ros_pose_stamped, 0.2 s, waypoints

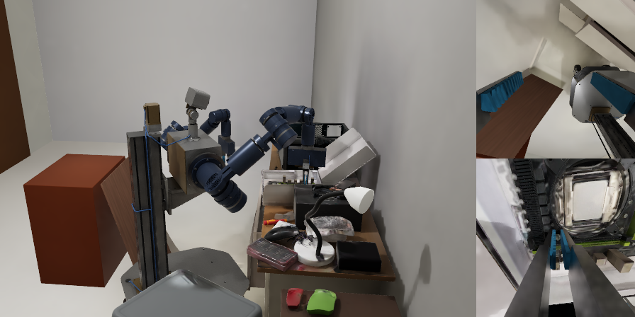R 483 -309 53, 0 0 -100, -82 57 0, 7. L 401 428 -107, 1 0 -100, 0 -100 0, 92. Base. Camera -485 -1836 817, 37 86 -34, 92 -39 0
right_pose: {position: {x: 0.4833, y: -0.3087, z: 0.0528}, orientation: {x: 0.462, y: -0.887, z: 0.001, w: 0.002}}
right_gripper: {position: 0.0071}
left_pose: {position: {x: 0.4014, y: 0.4277, z: -0.1072}, orientation: {x: -1.000, y: 0.002, z: -0.006, w: 0.002}}
left_gripper: {position: 0.0916}
base: {forward: 0.0000, left: 0.0000, turn_left: 0.000}

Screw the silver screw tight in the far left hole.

right_pose: {position: {x: 0.4833, y: -0.3087, z: 0.0528}, orientation: {x: 0.431, y: -0.902, z: 0.001, w: 0.002}}
right_gripper: {position: 0.0010}
left_pose: {position: {x: 0.4013, y: 0.4280, z: -0.1071}, orientation: {x: -1.000, y: 0.002, z: -0.006, w: 0.002}}
base: {forward: -0.0003, left: -0.0001, turn_left: 0.000}
